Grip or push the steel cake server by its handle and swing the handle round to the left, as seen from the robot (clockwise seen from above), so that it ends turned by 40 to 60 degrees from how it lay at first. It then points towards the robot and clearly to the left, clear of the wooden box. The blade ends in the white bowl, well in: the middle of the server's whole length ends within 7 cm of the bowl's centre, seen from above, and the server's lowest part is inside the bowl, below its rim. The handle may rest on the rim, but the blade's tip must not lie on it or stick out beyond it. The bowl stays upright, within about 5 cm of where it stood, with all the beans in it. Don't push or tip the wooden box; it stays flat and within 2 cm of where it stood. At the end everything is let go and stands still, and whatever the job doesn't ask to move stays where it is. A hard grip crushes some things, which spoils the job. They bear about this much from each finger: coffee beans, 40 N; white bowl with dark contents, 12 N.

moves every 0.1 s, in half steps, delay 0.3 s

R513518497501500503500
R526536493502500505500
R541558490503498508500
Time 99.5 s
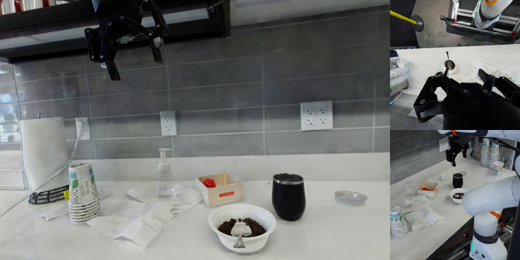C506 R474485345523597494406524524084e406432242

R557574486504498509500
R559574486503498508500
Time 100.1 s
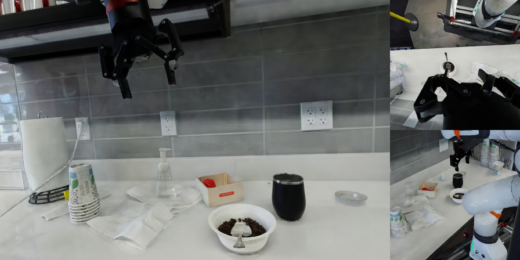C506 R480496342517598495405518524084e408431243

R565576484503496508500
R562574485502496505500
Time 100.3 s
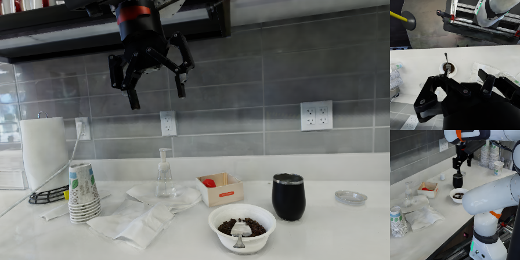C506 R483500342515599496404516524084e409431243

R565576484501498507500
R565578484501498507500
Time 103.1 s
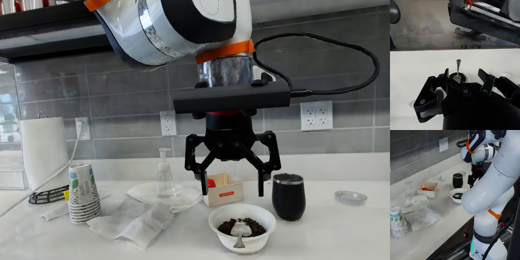C506 R512540334501600500402501522084e431416269

hold
hold
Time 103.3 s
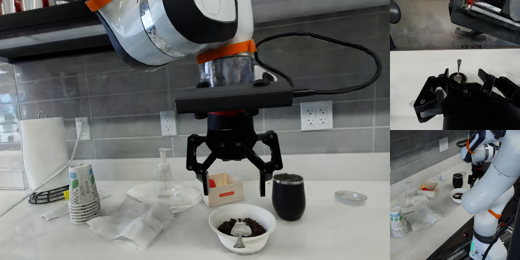C506 R512540334501600500402501522084e431415269

R501528498
R505558496
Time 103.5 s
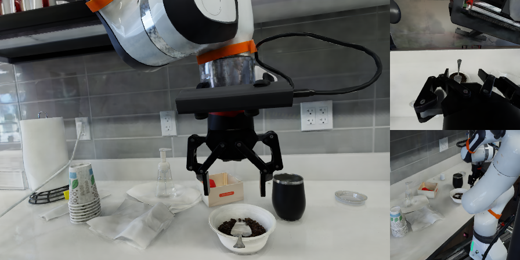C506 R512540334501600500402501522084e431415269

R505582494
R500600496
R496606498
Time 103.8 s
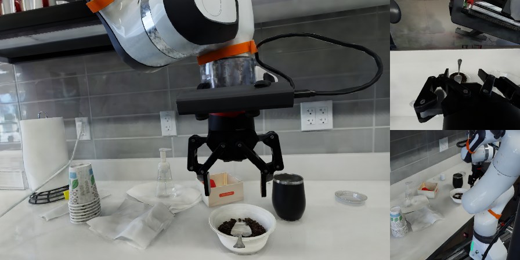C506 R513541334501600500402501522084e432415270

R495582502
R495562502
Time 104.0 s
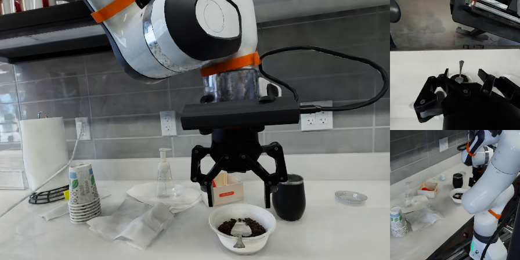C506 R514546333502600501402502522084e435415274

R495544502
R494526503501502503460
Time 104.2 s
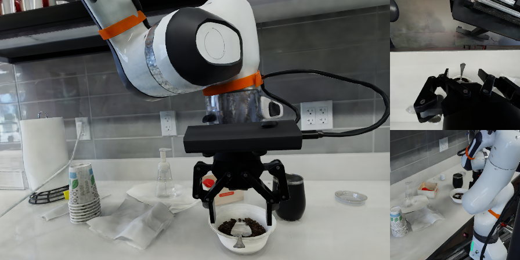C506 R514553333502600501402501521084e439414279

R494514503503502504460
R494506503503502504460
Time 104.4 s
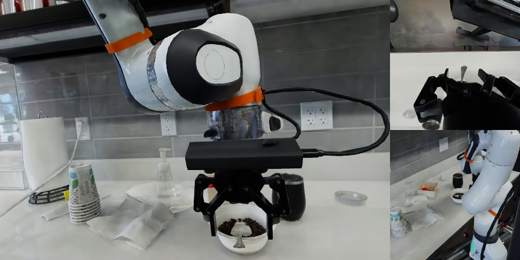C506 R514558332501600499402501521084e443414284

R495502504502502501460
R495500506502500501460
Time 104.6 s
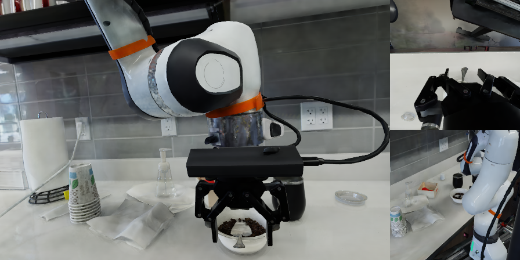C506 R514560332501600499402501521082e444414286

R495500506502500501460
R495500506502500501460
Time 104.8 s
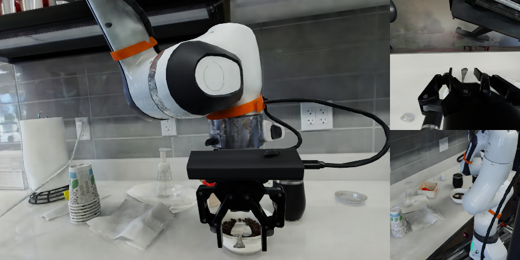C506 R514560332501600499402501522060e444414287

R496500503502500501462
R497500501502500501470
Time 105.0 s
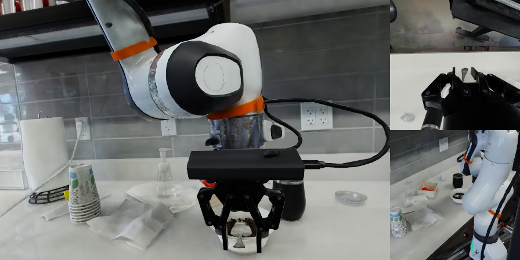C506 R514560332501600499402501522043e444414287

R498500499500500500479
R498500499500500500480
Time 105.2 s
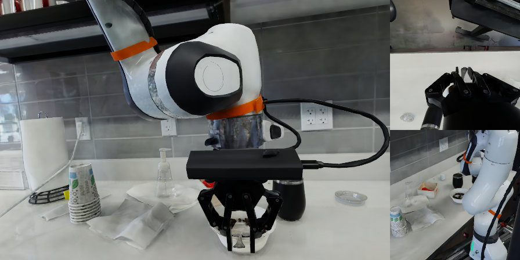C506 R514560333500600500402500522025e444414287

R497500501500500500480
R498500499500500500480
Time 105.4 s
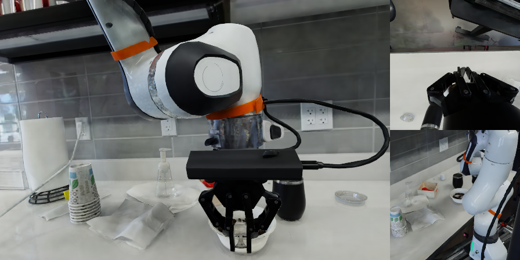C506 R514560333500600500402500522019e444414287

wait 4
R498486499
R498472499
R490468502500506500490
R484466501500512500490
R469472504499526502490
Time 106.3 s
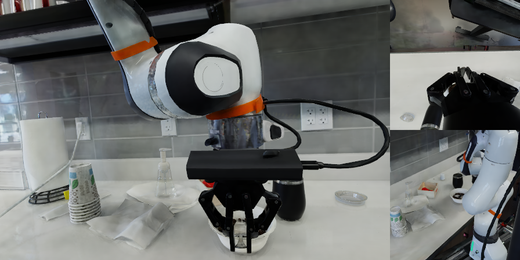C506 R514560333500600500402500522019e444414287

R456480507497536501490
R445484510497546501490
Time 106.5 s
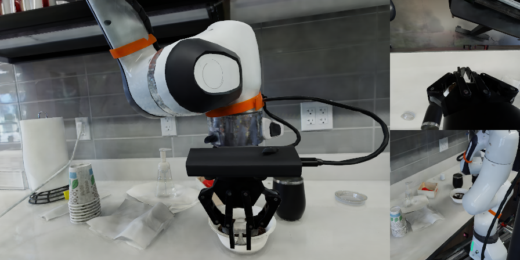C506 R514559333500600501403500523019e444414286

R441488514497552501490
R441488519497556501490
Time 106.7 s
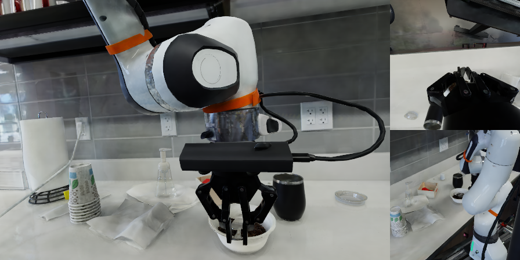C506 R512558335500600501404500528019e442414284

R442488520496556498490
R447488524496558498490
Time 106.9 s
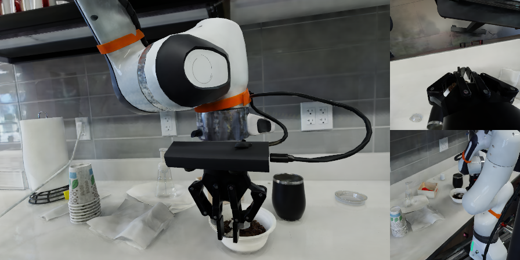C506 R508557337500600501408499539019e441414283

R450488528498558499490
R455488531498560499490
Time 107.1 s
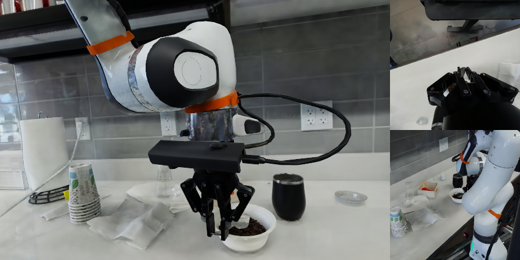C506 R504557339500600501414499551019e439414282

R458490533497558501490
R470490523497544501490
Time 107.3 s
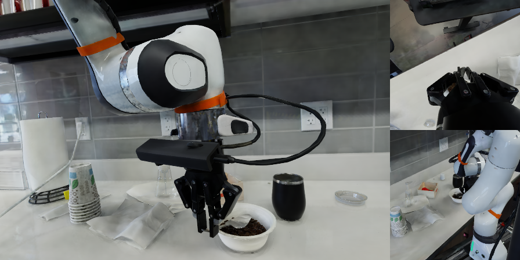C506 R501557341500600501420499560019e438414282

R476494519497538501490
R480496517497536501490
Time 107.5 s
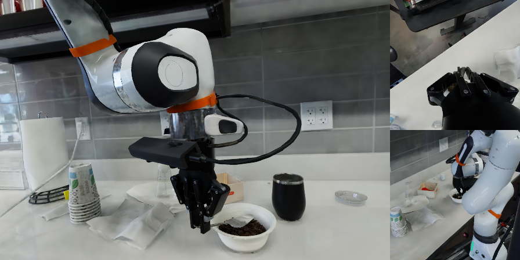C506 R497557344500600501429500570019e437414282

R482498518497534501490
R487498511497524501490
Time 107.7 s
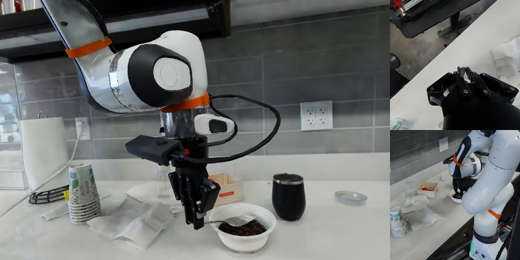C506 R494557347500600501438500578019e436413283

R491504509497520501490
R494508508497518501490
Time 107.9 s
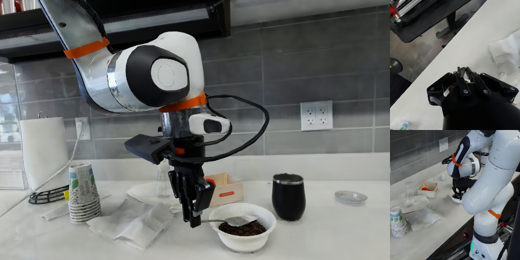C506 R493556349501600501446499584019e435413283

R495510506497516501490
R497516505497512501490
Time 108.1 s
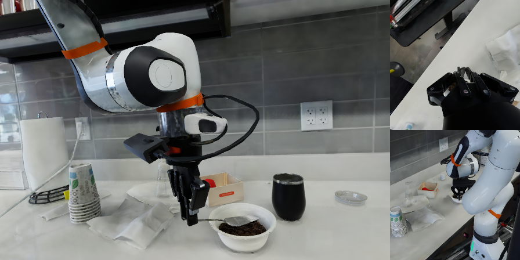C506 R491556350501600501450499587019e435413284

R500520504497508501490
R501522503497506501490
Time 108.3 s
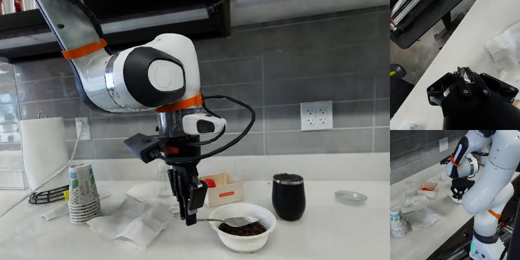C506 R491557351500600501453499588019e435413284

R501518503
R501512503
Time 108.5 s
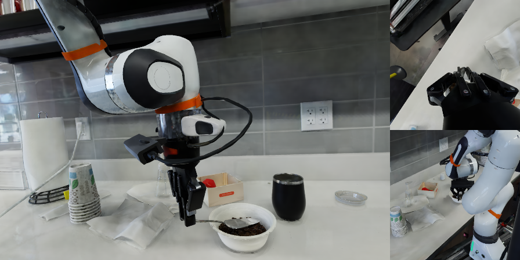C506 R491557351500600501455499589019e435413285

R502506505
R500504504
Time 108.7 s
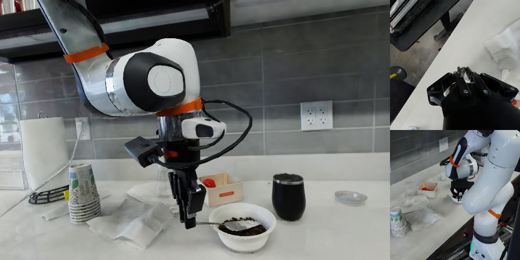C506 R491559351500600501456499590019e436413286

R500502504
R500502504
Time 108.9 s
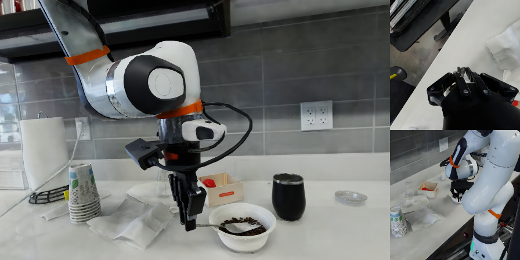C506 R491559351500600501456499590019e437413287

R501502503
R504502502
R504502500
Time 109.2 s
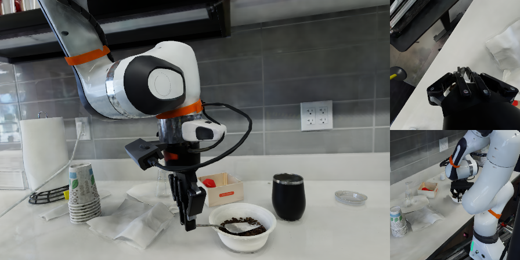C506 R490559351500600501456499590019e437413287

R504502497
R503502495
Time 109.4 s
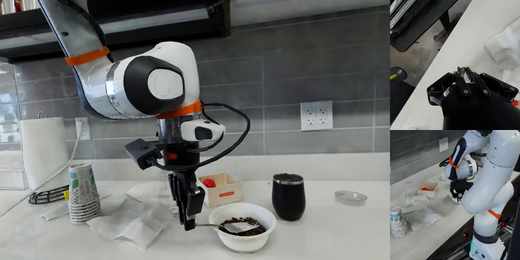C506 R490559352500600501457499590019e437413288

R503500495
R500500496
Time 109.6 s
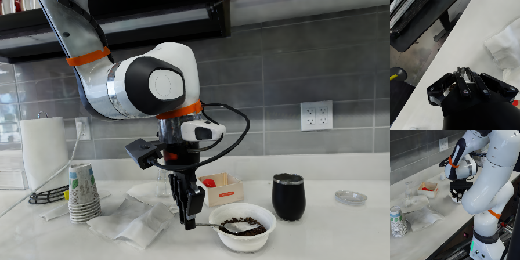C506 R490560352500600500457500590019e437413288

hold
hold
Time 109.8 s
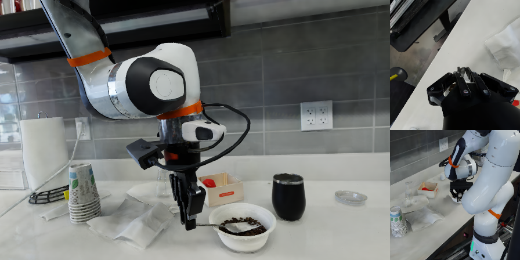C506 R491560352500600500457500590019e437413289

hold
hold
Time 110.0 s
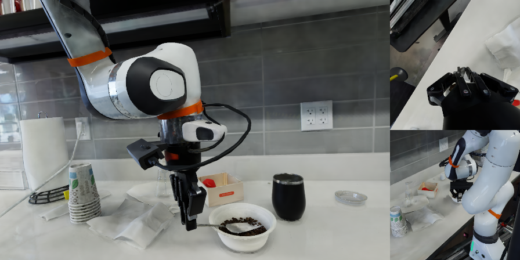C506 R491560352500600500458500591019e437413289

R498500499500498500525
R498500499500498500525
R498500499500498500525
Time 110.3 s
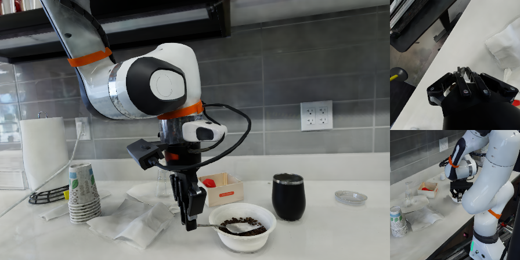C506 R491560352500600500458500591019e437413289

R498498499500498500517
R498498499500500500509
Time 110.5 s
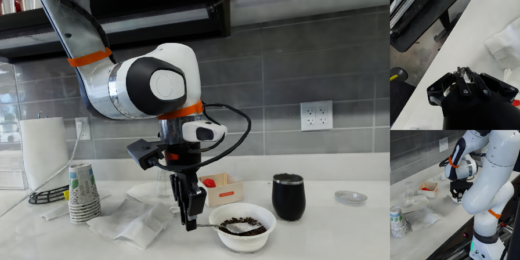C506 R491560352500600500458500591023e437413289

hold
hold
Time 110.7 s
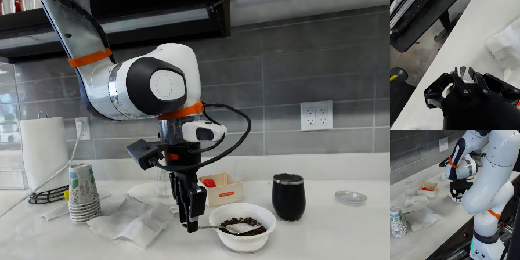C506 R491560352500600500457500590039e437413289

hold
hold
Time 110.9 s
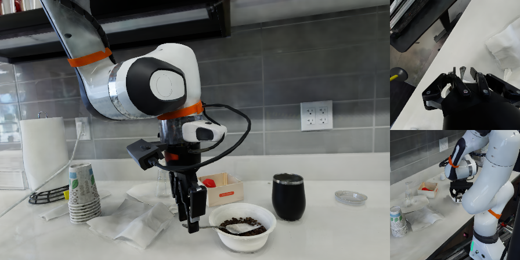C506 R491560352500600500457500590044e437413289

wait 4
R498474499501500498522
R498452499501500498522
R495406497501500498536
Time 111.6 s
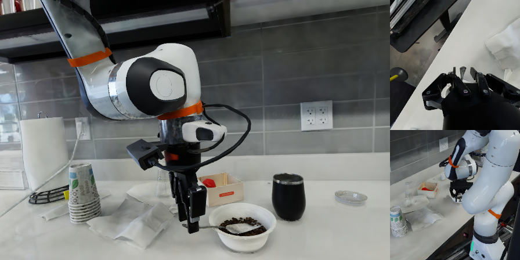C506 R491560352500600500457500590044e437413289

R494368495501500498528
R492358494502500496521
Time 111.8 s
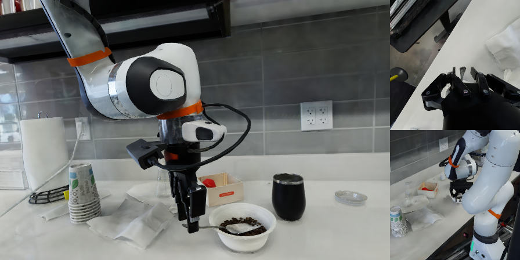C506 R490559352499600499457500590050e436413288

R489364490503500495513
R492408489503502495505
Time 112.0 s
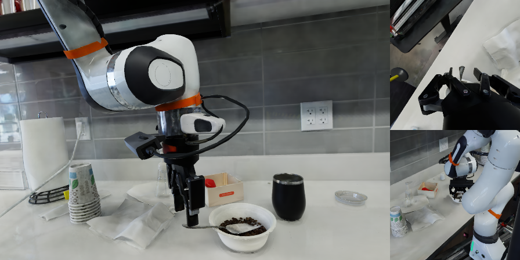C506 R489554351498600499457500590067e433413283

R496450491
R503482495
